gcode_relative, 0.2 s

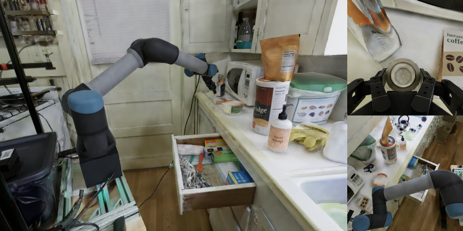R 876 317 59, 41 -9 -91, -23 -97 -1, 55. Camera 11 -694 384, 42 83 -37, 88 -47 -4

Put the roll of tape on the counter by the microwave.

G91 G1 X0.0 Y0.0 Z0.0 A0.0 B0.0 C0.0 S14.3
